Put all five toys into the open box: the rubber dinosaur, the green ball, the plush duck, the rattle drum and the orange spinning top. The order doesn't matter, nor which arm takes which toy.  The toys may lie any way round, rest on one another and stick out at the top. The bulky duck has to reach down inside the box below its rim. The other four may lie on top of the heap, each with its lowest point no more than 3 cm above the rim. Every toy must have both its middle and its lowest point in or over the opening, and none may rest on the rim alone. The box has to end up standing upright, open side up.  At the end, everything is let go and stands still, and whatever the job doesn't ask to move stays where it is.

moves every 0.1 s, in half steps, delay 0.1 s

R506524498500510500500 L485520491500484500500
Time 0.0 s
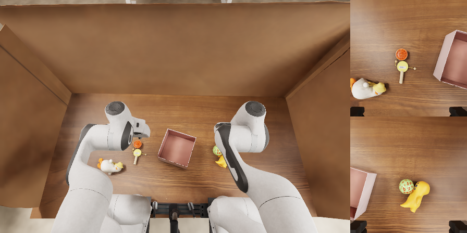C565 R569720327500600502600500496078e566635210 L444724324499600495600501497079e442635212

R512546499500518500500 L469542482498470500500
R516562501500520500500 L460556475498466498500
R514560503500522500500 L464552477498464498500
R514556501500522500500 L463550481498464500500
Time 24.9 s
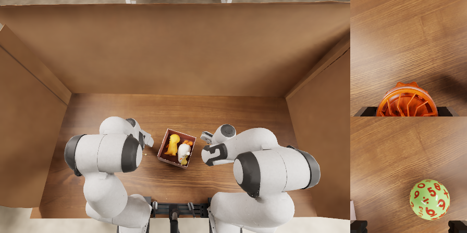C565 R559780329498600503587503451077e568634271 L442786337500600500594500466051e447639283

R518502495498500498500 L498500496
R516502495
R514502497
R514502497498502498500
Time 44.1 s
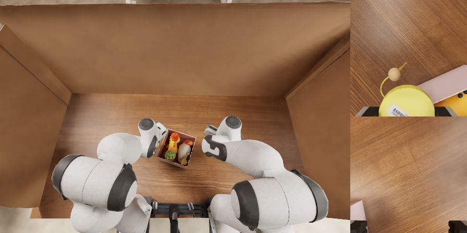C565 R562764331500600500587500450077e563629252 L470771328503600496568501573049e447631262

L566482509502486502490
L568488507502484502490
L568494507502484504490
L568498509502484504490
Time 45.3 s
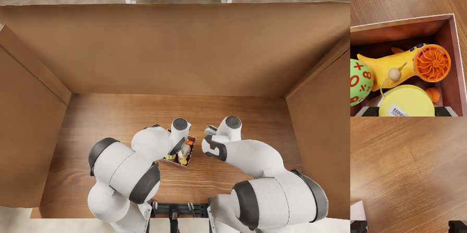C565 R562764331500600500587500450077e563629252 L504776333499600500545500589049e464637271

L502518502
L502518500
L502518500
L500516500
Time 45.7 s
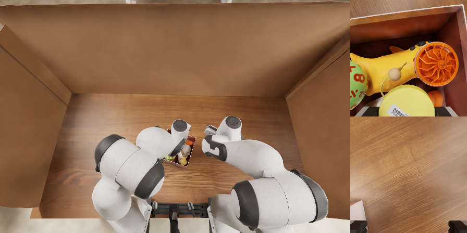C565 R562764331500600500587500450077e563629252 L504780333499600500545500589049e466639274

L500510500
L500514500
L502510500
L502510500
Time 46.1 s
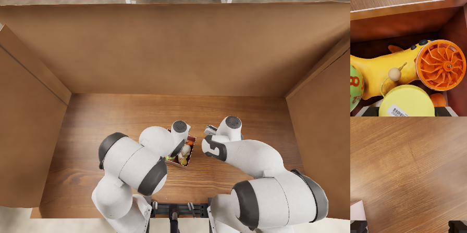C565 R562764331500600500587500450077e563629252 L504783333499600500545500589049e468640277

L502510500
L500510500
L500506500
hold
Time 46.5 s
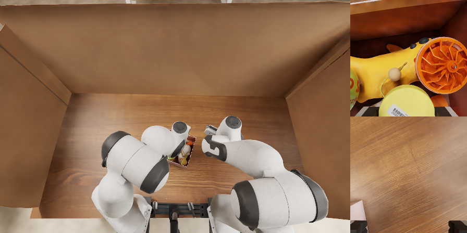C565 R562764331500600500587500450077e563629252 L504785333499600500545500589049e469641278

hold
hold
L500500498500498500514
L500500498500498500514
L500500498500500500513
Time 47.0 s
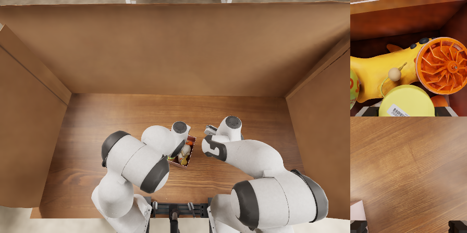C565 R562764331500600500587500450077e563629252 L504785333500600500545500590053e469641278

L502498500
L500498500
hold
hold
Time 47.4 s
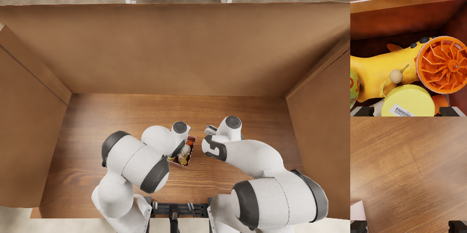C565 R562764331500600500587500450077e563629252 L504785333500600500545500589061e469641277

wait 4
L500482500
L500462500
L500436500500500500518
L500424498498500500518
L500420498498500500510
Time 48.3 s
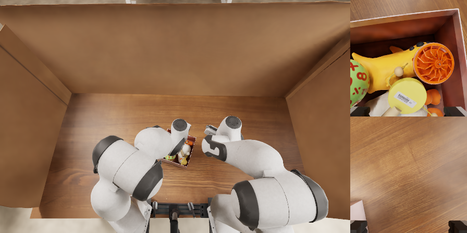C565 R562764331500600500587500450077e563629252 L504775333500600500545500589074e464637271

L500418498
L498420498
L498418498
L500454500
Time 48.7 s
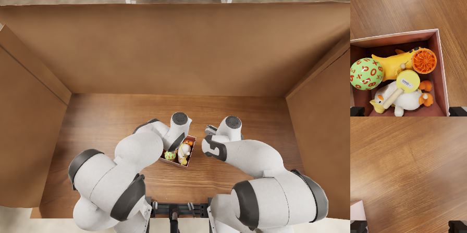C565 R562764331500600500587500450077e563629252 L504758333500600500545500590078e454631261

L500488500
L502512500
L504506502
hold
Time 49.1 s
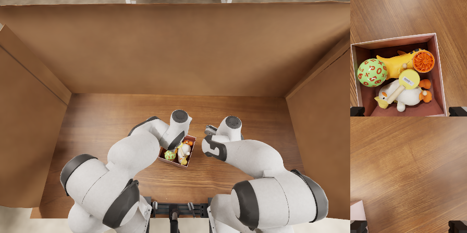C565 R562764331500600500587500450077e563629252 L504754333500600499545501590078e451630257

hold
hold
hold
hold
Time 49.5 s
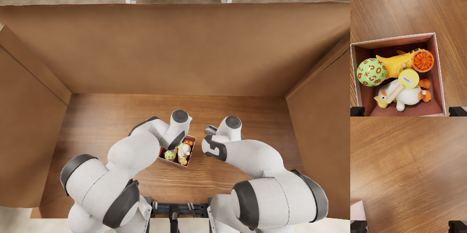C565 R562764331500600500587500450077e563629252 L504754333500600500545500589078e451630257

hold
hold
hold
hold
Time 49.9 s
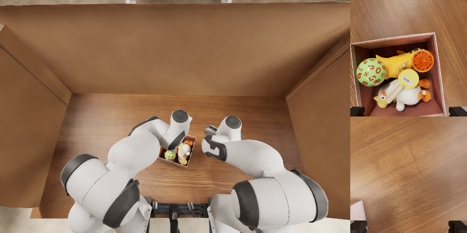C565 R562764331500600500587500450077e563629252 L504754333500600500545500589078e451630258

hold
hold
hold
hold
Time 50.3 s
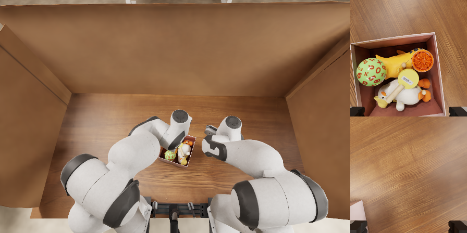C565 R562764331500600500587500450077e563629252 L504754333500600500545500590078e451630258

done
